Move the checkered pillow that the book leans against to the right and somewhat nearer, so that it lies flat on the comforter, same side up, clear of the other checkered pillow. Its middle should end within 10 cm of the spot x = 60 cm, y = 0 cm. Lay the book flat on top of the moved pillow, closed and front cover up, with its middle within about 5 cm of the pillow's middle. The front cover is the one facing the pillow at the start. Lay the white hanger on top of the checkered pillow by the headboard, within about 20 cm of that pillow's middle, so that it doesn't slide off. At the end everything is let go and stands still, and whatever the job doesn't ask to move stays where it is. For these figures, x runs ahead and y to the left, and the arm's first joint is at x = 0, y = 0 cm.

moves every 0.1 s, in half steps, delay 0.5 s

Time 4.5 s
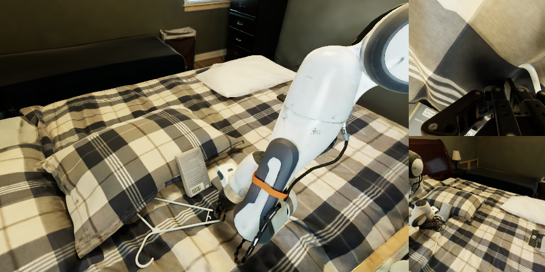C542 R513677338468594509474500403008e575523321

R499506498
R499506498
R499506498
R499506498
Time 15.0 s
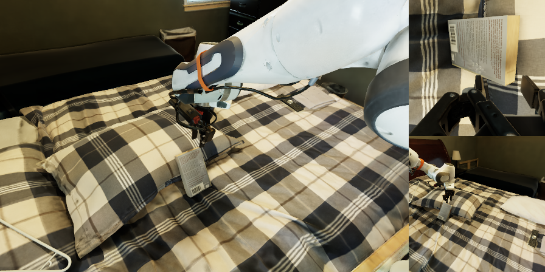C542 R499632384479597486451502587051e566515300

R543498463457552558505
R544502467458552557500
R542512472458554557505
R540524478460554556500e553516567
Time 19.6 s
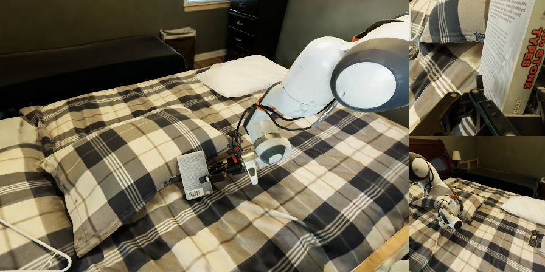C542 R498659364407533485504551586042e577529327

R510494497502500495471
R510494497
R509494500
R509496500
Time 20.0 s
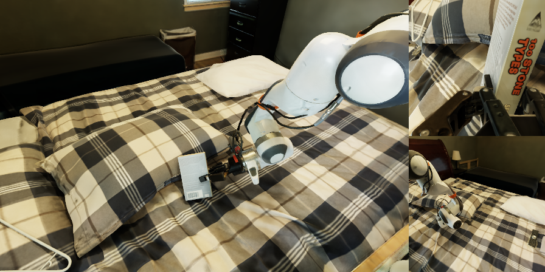C542 R499658364407533485504551586030e578527327

R507496501
R504498498
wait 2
R498502496
hold
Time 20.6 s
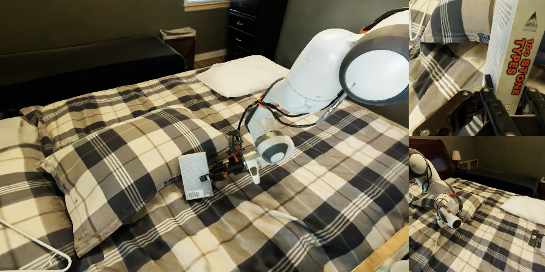C542 R500657364407535486506550586028e578526326

hold
hold
hold
hold
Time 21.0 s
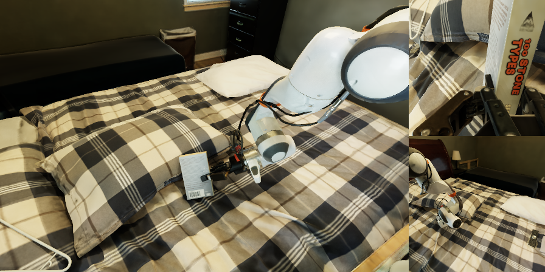C542 R500657364408535485505550586028e579525326

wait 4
R500462496505498502490
R502422495513498502490
R505384493518496504490
R508356493522496502490
R502340499533494502490
R496338505544492501490
R481350515557490501490
R468368524567488502490
R456388533574486503490
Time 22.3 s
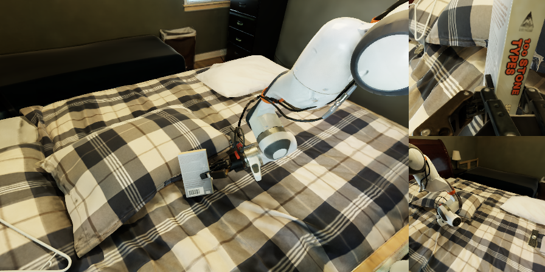C542 R499648363407534485501545590028e581518323

R450402541577486503490
R445414549578486505490
R437418560576488506490
R429426566577488508490
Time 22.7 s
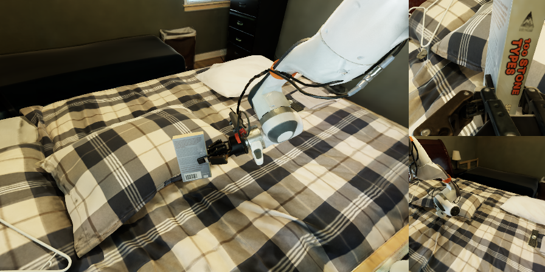C542 R496626365407535488495520598028e586505315

R423434572577488508490e480510493
R414450577578488510490e470524503
R408464582578490510490
R398488588578490510490
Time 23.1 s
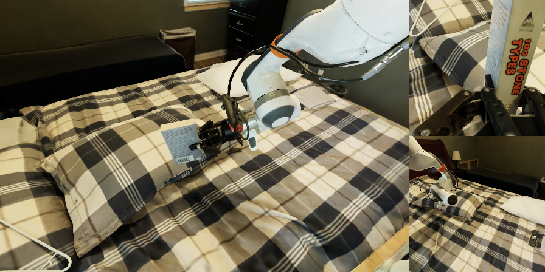C542 R489614369408537492484481597028e588499309

R388508591577488508490
R378526594577488508490
R374536599579488507490
R370540603579488507490
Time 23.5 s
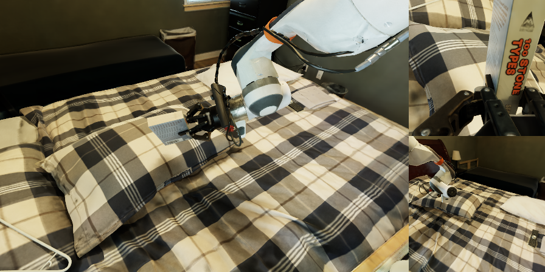C542 R479605377406535497477444580028e585501308

R369542606580486509490
R372546600575488507490
R376552591568488508490
R398558567549492507490
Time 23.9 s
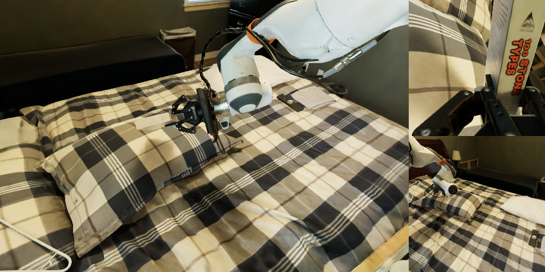C542 R465606387405531502474418550028e578510312

R416558546532496505490
R436556528521500505490
R447548520512502505490
R459526516509502504490
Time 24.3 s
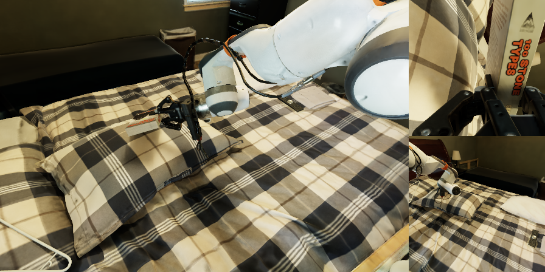C542 R451612400404528505473405515028e570527317

R467508514506504503490
R474496512505504504490
R480496509
R483496507
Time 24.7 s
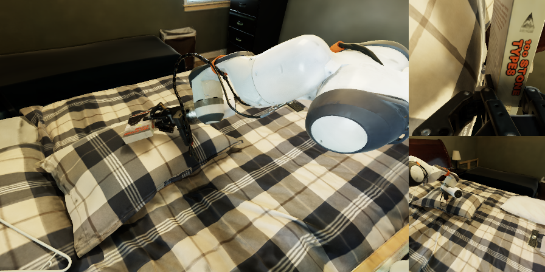C542 R444623404404527505474404503028e566543320

R483496507
R486496503
R486496499
R492496498
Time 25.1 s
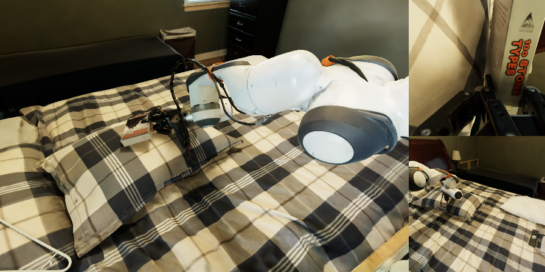C542 R442625405403526505474403501028e565548321

R497496499
hold
R504498503
R504500503
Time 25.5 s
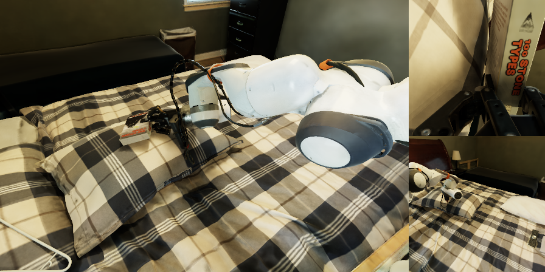C542 R440624406403524507476403501028e564550320

hold
hold
hold
R502500499500500500529
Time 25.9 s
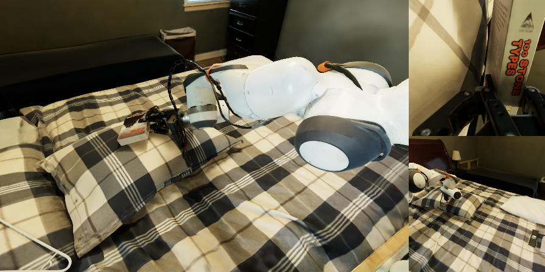C542 R439624405403524507476403500028e564551320

R502500499500500500529
R502500499500500500529
R502500499499500498521
R502500499499500498511
R506506499
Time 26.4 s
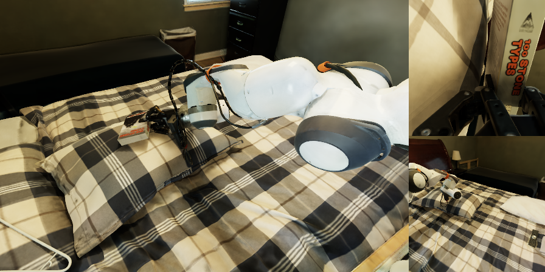C542 R439624406403524507476403500028e564551320

R506510499
R506510499
R506508499
R506508499
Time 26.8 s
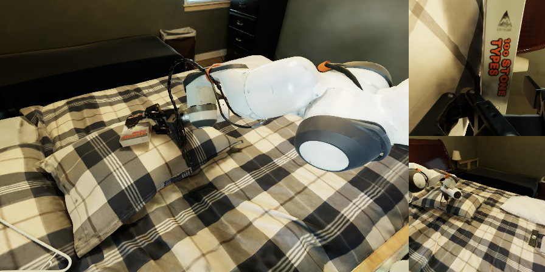C542 R439623406403524507476403500057e564551320

R505506497
R504506498
R504506498
R529504495
R556502494
R586500494
R610502492
R634500499502498504500
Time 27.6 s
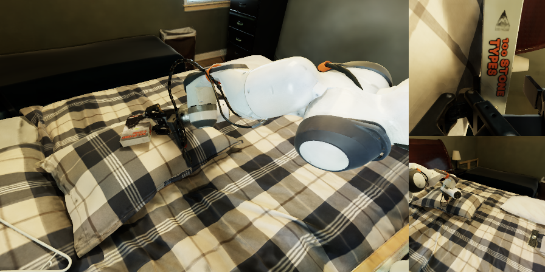C542 R439623406403524507476403500056e564550320

R652496508503498505500
R663492515504498507506
R667488518505496509506
R664482520506496511509e568432533
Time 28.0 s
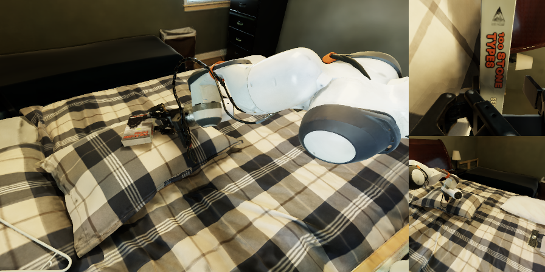C542 R448625407404526508474404502056e566544321

R660480522508498510500e569440535
R655478520508498510505
R650478520506498511500
R648484517508498510500
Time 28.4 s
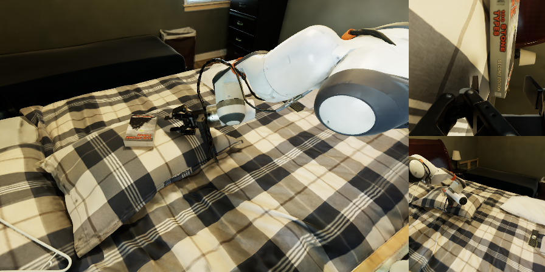C542 R471628411404526508474404504063e573534325

R648490517508498511500
R648498512508498511500
R647504511508498511500
R647508511509498509500
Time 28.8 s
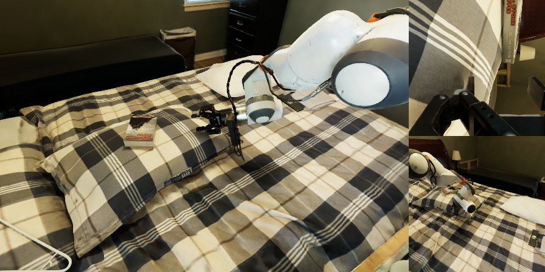C542 R497631415404526508475403505068e582528330

R647512511509498509500e567510539
R641524512511498508500e567526543
R636534515512498509500
R595560514512498509500
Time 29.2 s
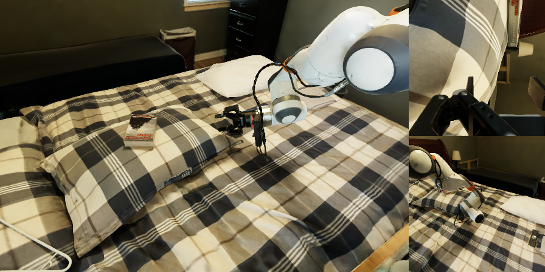C542 R522634417403524508476403506068e591526335

R558582514512496509500
R515598515511494508500
R487606518511494508500
R477574524513494507500
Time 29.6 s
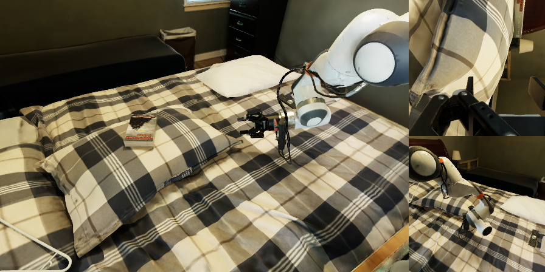C542 R546639417403524509477403507068e599528340

R477538529514496508500
R483506536515498510500
R487488539513500511500
R489482538513502511500
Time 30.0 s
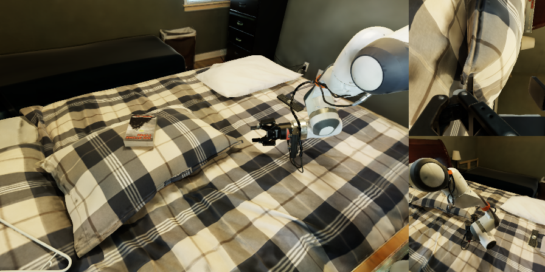C542 R555654415403524509477403508068e604536345

R490484533512502509500
R491490525511502508500
R493496515507502505500
R495500507
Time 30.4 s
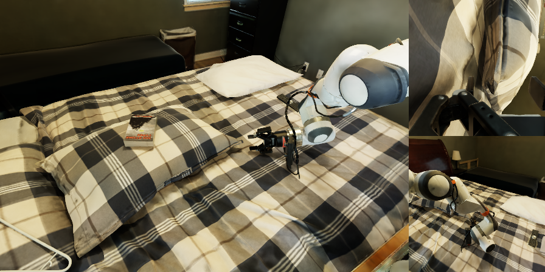C542 R554660415403524506476403507068e603543347

hold
hold
hold
hold
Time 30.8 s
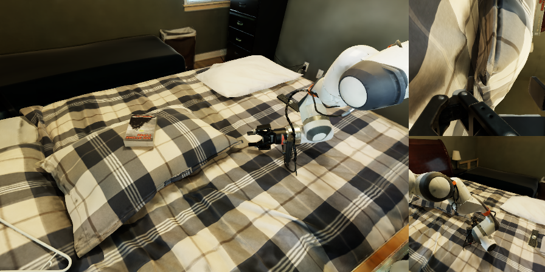C542 R553658419402520508480402502068e604545347

hold
hold
hold
hold
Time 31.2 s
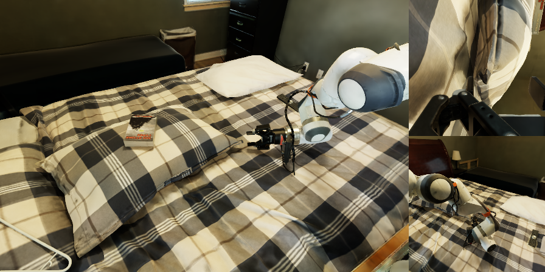C542 R552658419402519509481402501068e604546348

hold
hold
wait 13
R477508499
R453514498
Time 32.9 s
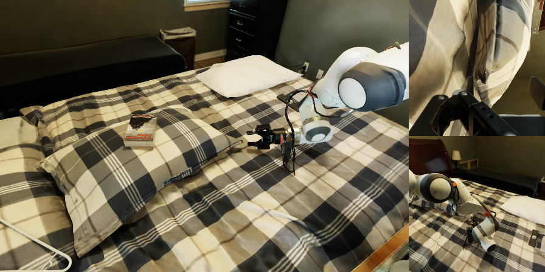C542 R552658419402519509481402502068e604545347

R437516498
R429516500
R431514503
R437512505
R443510508
R446510509
R460510510
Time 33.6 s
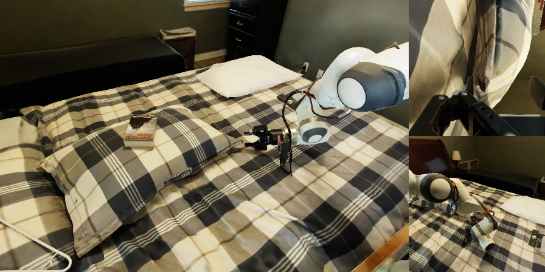C542 R546659418402519509481402502068e602545347

R474510510
R487512509
R492512511
R495512512
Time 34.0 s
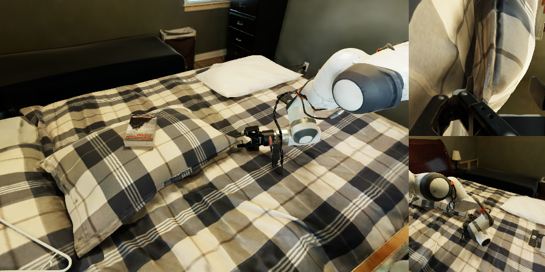C542 R538659417402519509481402501068e599546346

R494510510
R493510508
R494510506
R495510503
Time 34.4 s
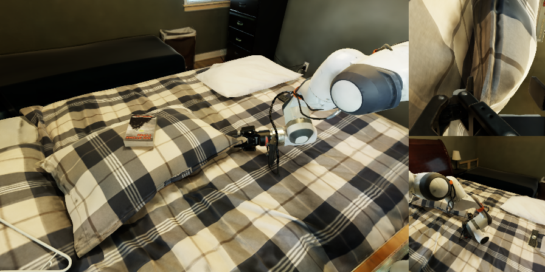C542 R535659417402519509481402501068e597546345

R496508502500498500460
R498504501500498500460
R500500500500500500460
R502498499500500500460
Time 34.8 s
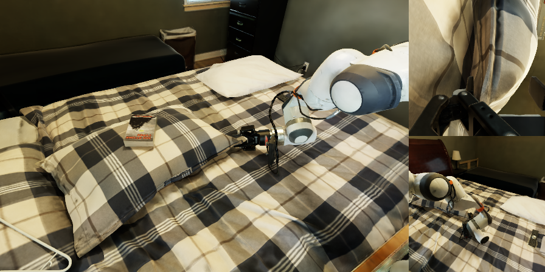C542 R535659418402519509481402502068e597546345

R502500499500500500460
R503500496500500500460
R503500496500500500460
hold
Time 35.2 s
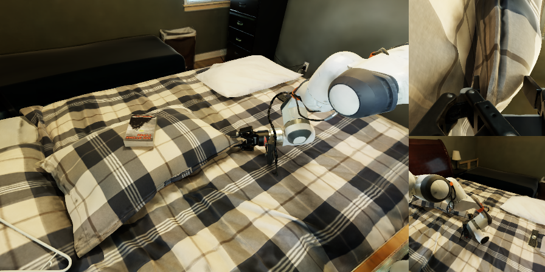C542 R534660418402519509481402502047e597548345

hold
hold
hold
hold
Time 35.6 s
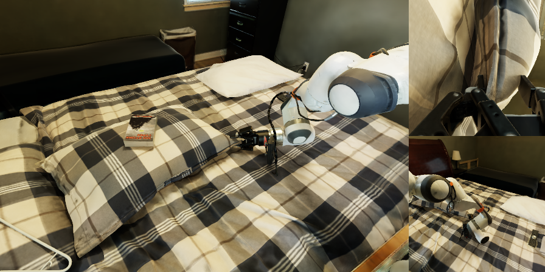C542 R534660418402519509481402502045e597548345

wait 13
R512484498
R521466497
R544452497
R567436497
R602438499504502498490
R630444500
R648452496504504498490
R655460495
R654464493506504499490
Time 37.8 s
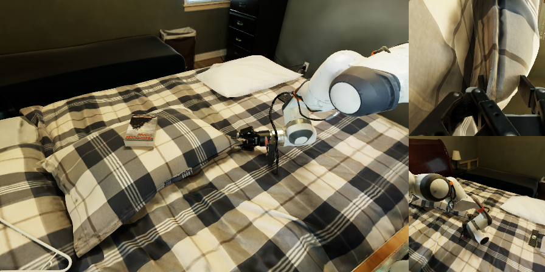C542 R537659417402519509482402504045e598545345

R649466494507502501490e577468512
R645466494507502501490e578470510
R644466496506502499490
R647466497508502498490
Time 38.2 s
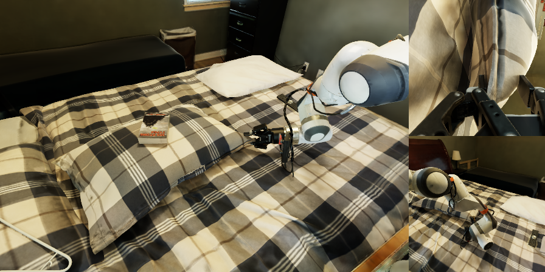C542 R555655416403520512481402506043e604540346

R648466499508502498490
R646466500508502498490
R645468498508502498490
R647470497508502498490
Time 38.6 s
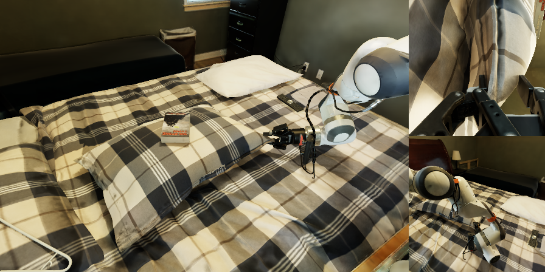C542 R573654415403519514482402506042e612539348

R647474497508502498490e584498500
R648476499508502498490e587504500
R649478501508500498490
R652478503508500498490
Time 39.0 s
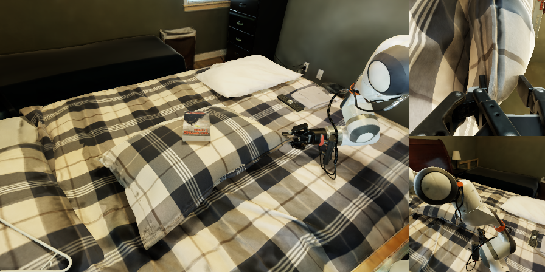C542 R596651413403519517482402507042e623538349

R653480505508498498490
R643492504508498498490
R634502504506496499490
R612516505506494499490
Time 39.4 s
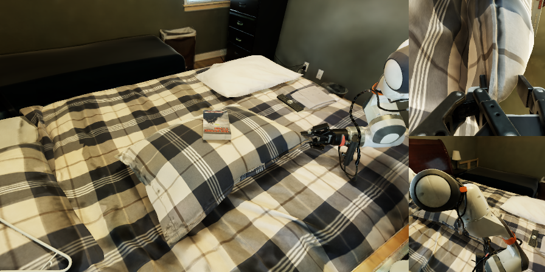C542 R616649411404519521482402508041e633538349

R597528506504492498490
R583536507504490498490
R578540505503490496490e563566490
R561530508502490495490e550550491
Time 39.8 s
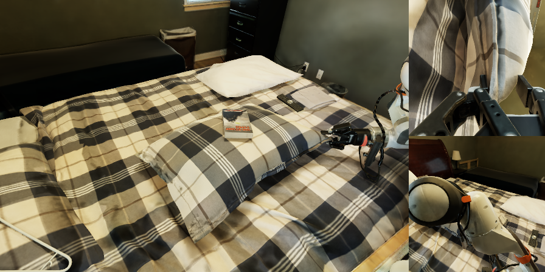C542 R637648410405519525482402507040e644541349

R545520507502490495490
R533512510501492493490
R525508509501492493490
R523506508501494493490
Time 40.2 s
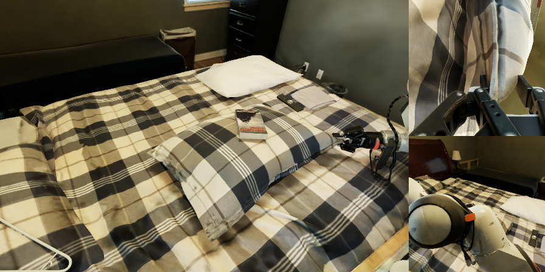C542 R647652410405517526484401506040e651547348

R523506508501494493490
R522506506501494493490
R517506507501496493490
R512506505502496495490
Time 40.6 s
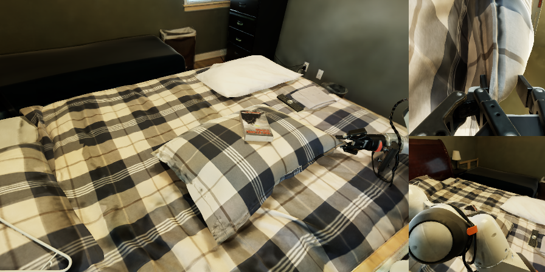C542 R650653410404516525485401505040e655551348

R505508504
R500508504
R498508501
R498506501
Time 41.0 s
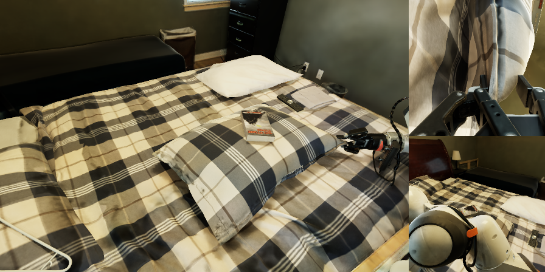C542 R652653410404517523483402505040e656552347

R498504501
hold
hold
hold
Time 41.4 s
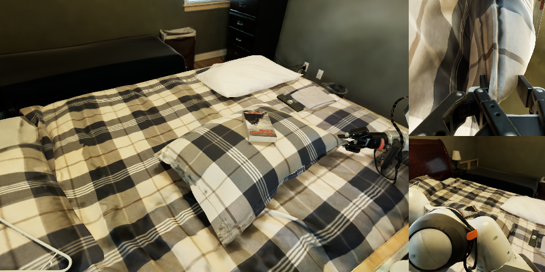C542 R653654411404518521482402504041e657553347

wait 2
R497500499500502500534
R497500499500502500534
R497498499500502500534
R491484496501500506526
R488478495500500509517
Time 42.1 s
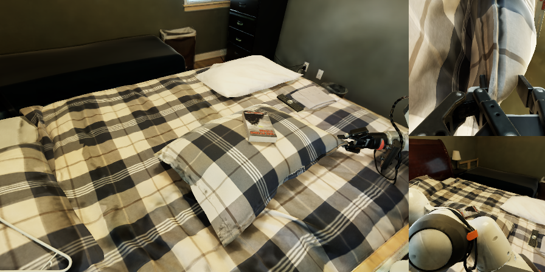C542 R653654411404519521482402505041e657553347

R488478495500500509507
R488480495500500509500
R491484496499500507500
R496488497
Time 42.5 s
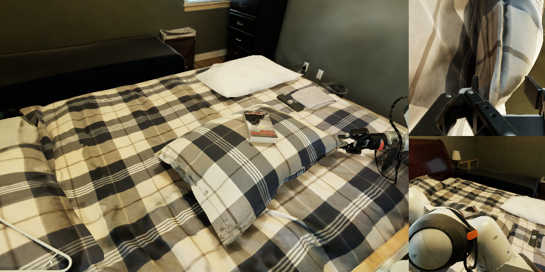C542 R655657411405523522478403504067e657553347

R498494501
R501496502
hold
hold
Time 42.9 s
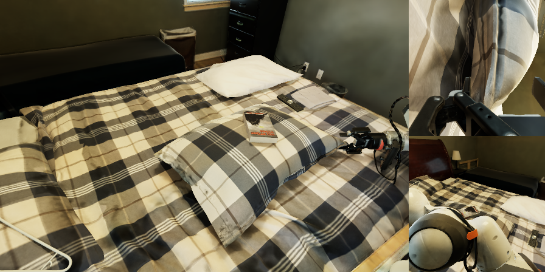C542 R653655411404520521480402504074e657553347

R532498496
R562498489
R592494481
R611490478
